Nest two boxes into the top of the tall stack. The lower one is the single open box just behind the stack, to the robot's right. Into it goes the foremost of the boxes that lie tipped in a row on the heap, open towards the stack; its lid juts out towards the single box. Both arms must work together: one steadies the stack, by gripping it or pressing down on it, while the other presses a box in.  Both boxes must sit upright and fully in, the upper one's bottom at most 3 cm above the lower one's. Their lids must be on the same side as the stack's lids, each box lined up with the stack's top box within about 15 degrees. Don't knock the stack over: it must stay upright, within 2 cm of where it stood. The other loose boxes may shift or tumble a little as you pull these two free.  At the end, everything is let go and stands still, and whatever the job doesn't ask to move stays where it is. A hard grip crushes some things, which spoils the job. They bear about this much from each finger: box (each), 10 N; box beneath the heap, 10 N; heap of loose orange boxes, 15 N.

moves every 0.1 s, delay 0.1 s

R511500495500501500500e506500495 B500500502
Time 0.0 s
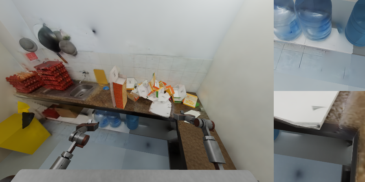C539 R612694394501569573600502497084e614654257 L395705377498568573600500502085e392657239 E500539

R543500481500505499500e521500481 L502501499
R582496463500508497500e541497464 L502501499
R612486446501510495500e559490448
R626468435502510492500e571478437
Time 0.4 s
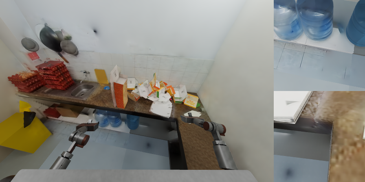C539 R634692384508569572600499490084e626652247 L395705377498568573600500502085e392657239 E500539

R624446431502508489500e578464433
R608425435502503487500e580448435
R581411447503498485500e576435442
R549408462502493484500e568427455
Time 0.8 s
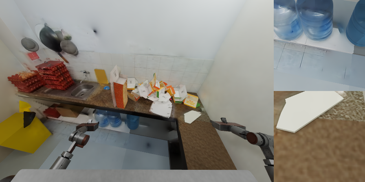C539 R682667357525563573597484482084e656636222 L395705377499568573600500502085e392657239 E500539

R519415476500490486500e558426470
R497430488500488489500e545433483
R486451495499489491500e531447492
R487473498499493495500e518468498
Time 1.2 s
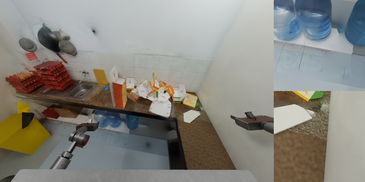C539 R690634348525557578594466494084e678609210 L395705377498568573600500502085e392657239 E500539

R494490499500497498500e507487500
R498499499
hold
hold
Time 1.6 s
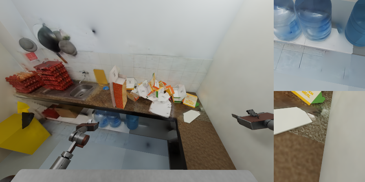C539 R687629348524557578593463499084e682602209 L395705377498568573600500502085e392657239 E500539

hold
B505498506
B509496511
B513495515
B517493518
B518492519
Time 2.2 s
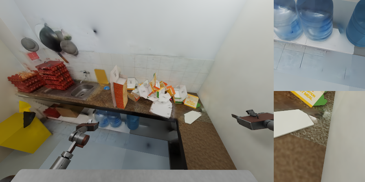C539 R685630346523557579593463499084e681603206 L393706373498568573600500502085e390658236 E500539

B519491519
B519491520
B519491520
B519492520
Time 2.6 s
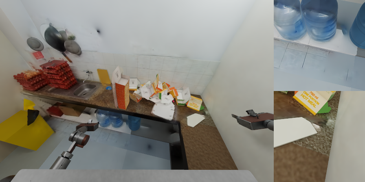C539 R684630348523557579593463500084e680603208 L392706373498568573600500503085e389657236 E500539

B518492520
B518492520
B518491520
B518491520
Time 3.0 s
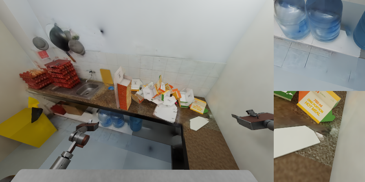C539 R684631343524557578593463499084e678603204 L392706373499568573600500501085e388658235 E500539

B518491520
B518491520
B519492520
B519492520
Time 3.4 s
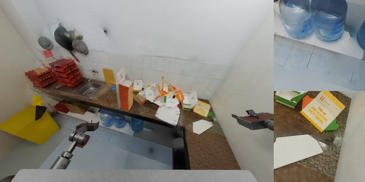C540 R686634347522557579593463501084e684606208 L394709371497568573600500504085e393661233 E500539

B519492520
B518491520
B518491520
B518491520
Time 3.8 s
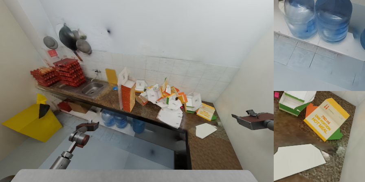C540 R685631347523557579593463500084e681604208 L392707373498568573600500503085e390659235 E500539

B518491520
B518492520
B518492520
B518492520
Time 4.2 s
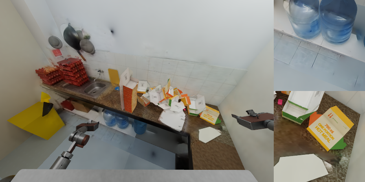C539 R689634348523557579593463500084e685606209 L397709375498568573600500503085e394661237 E500539

B518491520
B518491520
B518491520
B519491520
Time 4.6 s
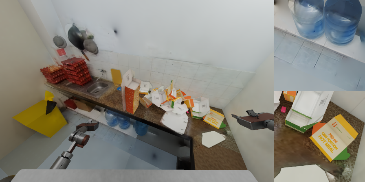C539 R685631348522557579593463501084e682603209 L393706372497568573600500504085e392658234 E500539

B519491520
B519491520
B518492520
B518492520
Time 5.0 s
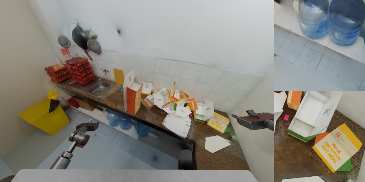C539 R684630347524557578593463499084e678603207 L392706376499568573600500502085e388657239 E500539

B518492520
B518491520
B518491520
B518491520
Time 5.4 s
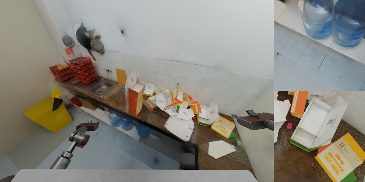C539 R687631344523557579593463500084e683604205 L395707371498568573600500503085e392658233 E500539

B518491520
B518491520
B518491520
B518492521
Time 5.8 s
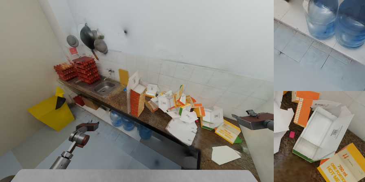C539 R685628347522557579593463501084e682600208 L392704369497568573600500504085e392655232 E500539

B518492520
B518492520
B518491520
B518491520
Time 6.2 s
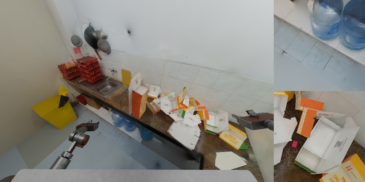C540 R685630350523557579593463500084e681603211 L393706376498568573600500503085e391658238 E500539

B518491520
B518491520
B518492520
B518492520
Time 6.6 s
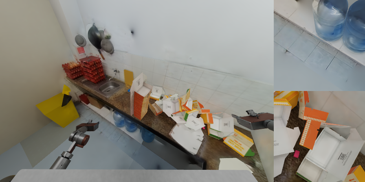C540 R686634345523557579593463500084e683607206 L394710370497568573600500503085e392661233 E500539

B518492520
B518492520
B518492520
B518492520
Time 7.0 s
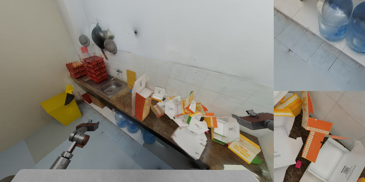C539 R685631348523557579593463500084e681603209 L393707374498568573600500503085e391658237 E500539

B518492520
B518492520
B518493520
B519493520
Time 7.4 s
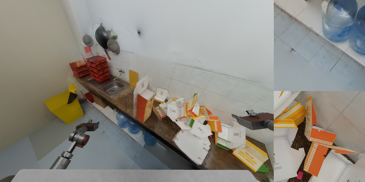C540 R685632347523557579593463499084e680604208 L393707375498568573600500502085e390659237 E500539

B519493520
B519493520
B519494521
B519494521
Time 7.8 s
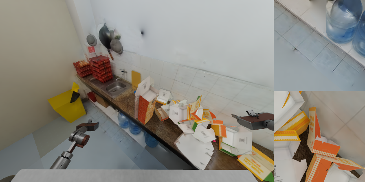C540 R683633351523557579593463500084e680605212 L391708376498568573600500503085e389660239 E500539

B519494520
B519494520
B519494520
B519494520
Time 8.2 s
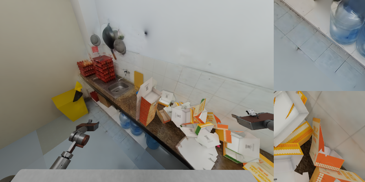C539 R685632346524557579593463499084e680604207 L394707375498568573600500502085e390659237 E500539

B519494520
B519494520
B519494520
B519494520
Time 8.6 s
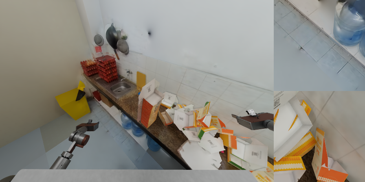C539 R686631348523557579593463500084e683604209 L394707373497568573600500503085e392659236 E500539

B519494520
B519493520
B520493520
B520493520
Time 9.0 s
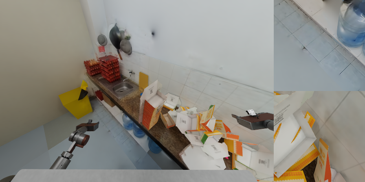C540 R684632348522557579593463501084e681605209 L392708373497568573600500503085e390660235 E500539

B520494520
B520494520
B519494520
B519494520
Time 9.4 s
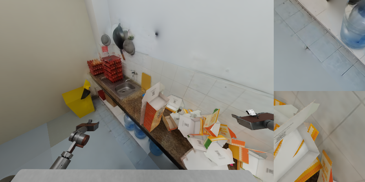C539 R684631347523557579593463500084e680604208 L392707374498568573600500503085e390659236 E500539

B519494520
B519494520
B519494520
B519493520
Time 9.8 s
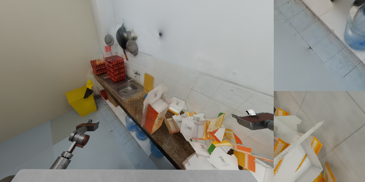C540 R683634347522557579593463501084e681606208 L391709371497568573600500504085e390661233 E500539

B519493521
B519493520
B519494520
B515496515
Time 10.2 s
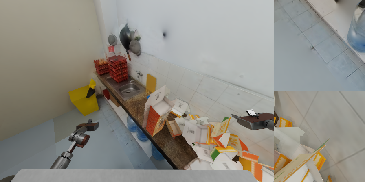C539 R686634351523557579593463500084e683606212 L394709376497568573600500503085e392661239 E500539

B510497510
B506499506
hold
hold
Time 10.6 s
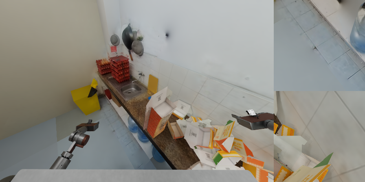C540 R685631349524557578593463499084e679604210 L393707378499568573600500502085e389658241 E500539

hold
hold
E322519
E322519
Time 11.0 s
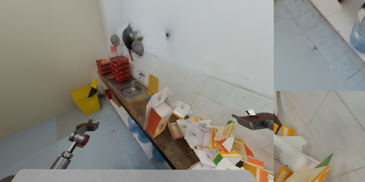C540 R685631349524557578593463499084e679604210 L393707378499568573600500502085e389658241 E496540

E364508
E434501
E483500
hold
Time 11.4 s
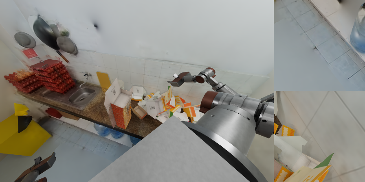C543 R589630433474557578577463552084e664602316 L333705290457568559581500559085e409657175 E465543

hold
L509496512502504501500e498500501
L533482545506515503500e492500505
L568464579512528505500e486500512
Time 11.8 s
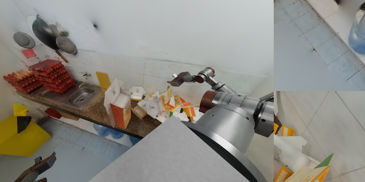C543 R588630434474557578576463553084e664602317 L336704293459567562584500555085e408657175 E464543

L601447597518537507500e481499516
L626435594522541508500e478498519
L640429575523541508500e478497521
L640431550523538507500e479497521
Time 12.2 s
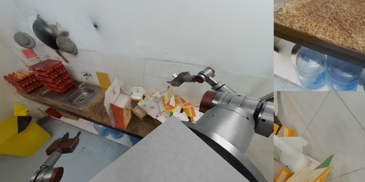C543 R588630434474557578576463553084e664602317 L382682330496543590600503503085e401657182 E464543

L625440526521531505500e482496518
L596454508517523503500e486497513
L557473500510514502500e492498508
L521490500503505500500e497499503
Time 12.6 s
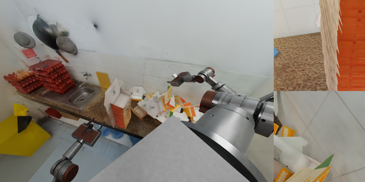C543 R588630434474557578576463553084e664602317 L430659340534519592592515464085e395655188 E464543

L503498500
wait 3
R502502501499500499500e501496503
R508506501496501498500e505488505
R517512502493501496500e508477507
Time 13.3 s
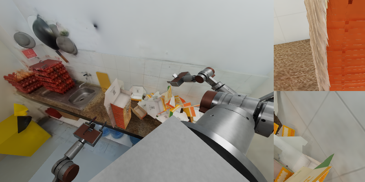C543 R588630434474558577576463553084e664600318 L432658340536517592591516462085e394655189 E464543

R526518503491501494500e511466510
R533522504489502493500e512455514
R537522506486502492500e510447520
R539519508485502491500e504440528
